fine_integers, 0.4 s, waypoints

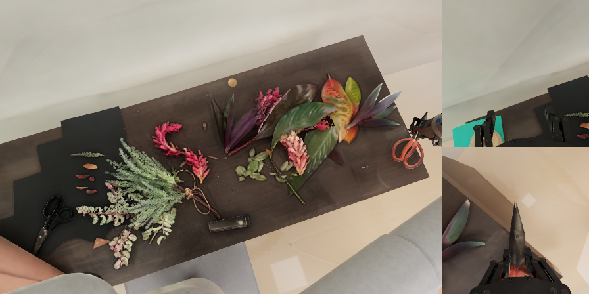R 260 -742 48, 12 -12 -99, -69 -72 0, 21. L 475 338 249, 81 -19 -56, -25 -97 -3, 72. Camera 115 -140 1018, 26 -8 -96, -28 -96 0
26021,-74240,4778,28422,-11466,2452,2066,47519,33768,24937,26729,-3558,14282,7240

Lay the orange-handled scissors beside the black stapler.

24882,-66100,9058,29303,-9366,2475,864,47519,33768,24937,26729,-3558,14282,7240
